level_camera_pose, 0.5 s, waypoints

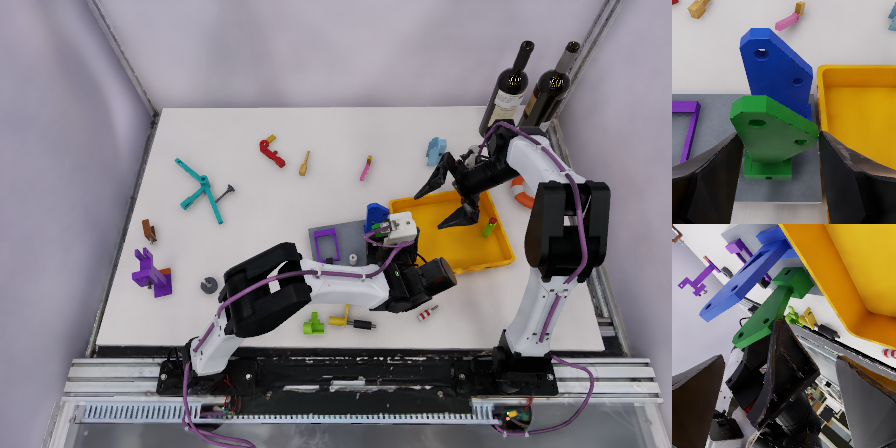R 186 832 502, -73 68 -1, 61 64 -48, 84. L 82 863 453, -17 19 97, 98 0 17, 52. Camera 970, -2 87 49, 100 3 0
R547708376427568499561564452084 L520716363483519597598500517052

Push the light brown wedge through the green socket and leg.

L521716363483520597598500517079
